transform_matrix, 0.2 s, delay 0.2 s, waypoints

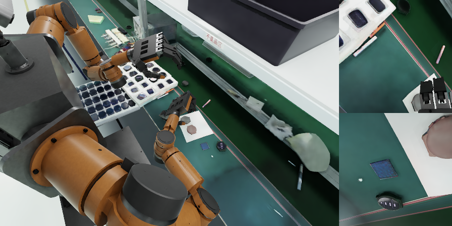R 447 -148 49, 30 -44 -84, -94 -26 -20, 76, tips -95 -69 154, -122 -148 155, -97 -166 152, -38 -91 42, -19 -109 34. L 409 -11 305, 36 -35 -87, 93 3 37, 76, tips -95 68 154, -122 148 154, -97 167 151, -37 90 42, -19 109 35. Camera 70 -559 823, 32 51 -80, 84 -54 0
right matrix: 0.129 -0.944 0.303 0.447 -0.858 -0.259 -0.443 -0.148 0.497 -0.203 -0.844 0.049; gripper: 0.076; thumb: -0.095 -0.069 0.154; index: -0.122 -0.148 0.155; middle: -0.097 -0.166 0.152; ring: -0.038 -0.091 0.042; little: -0.019 -0.109 0.034
left matrix: 0.099 0.929 0.356 0.409 0.937 0.033 -0.347 -0.011 -0.334 0.368 -0.868 0.305; gripper: 0.076; thumb: -0.095 0.068 0.154; index: -0.122 0.148 0.154; middle: -0.097 0.167 0.151; ring: -0.037 0.090 0.042; little: -0.019 0.109 0.035

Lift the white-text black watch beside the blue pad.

right matrix: 0.128 -0.944 0.304 0.447 -0.859 -0.259 -0.442 -0.148 0.496 -0.204 -0.844 0.067; gripper: 0.075; thumb: -0.095 -0.069 0.153; middle: -0.098 -0.167 0.152
left matrix: 0.098 0.930 0.355 0.409 0.937 0.034 -0.347 -0.011 -0.335 0.367 -0.868 0.305; gripper: 0.075; thumb: -0.095 0.069 0.153; index: -0.122 0.149 0.154; middle: -0.098 0.168 0.151; ring: -0.037 0.091 0.042
